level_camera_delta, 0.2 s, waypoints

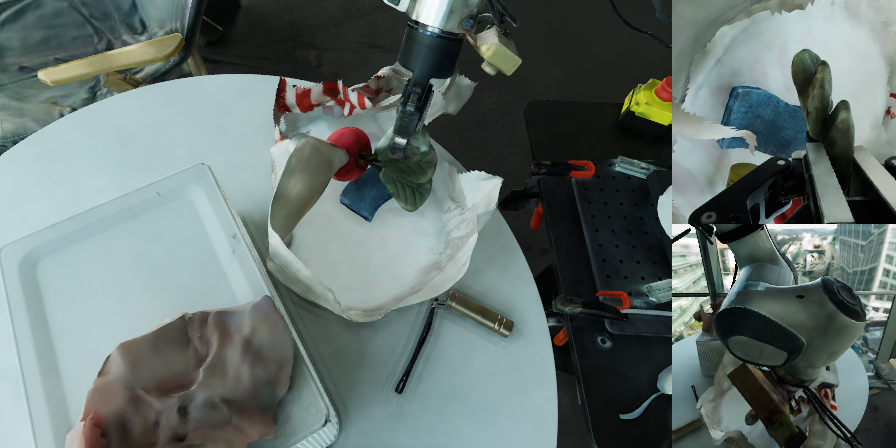R 91 506 385, -21 87 -45, -27 -49 -83, 13. Camera 621, 0 89 46, 100 0 0

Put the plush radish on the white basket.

R513442513498514500487
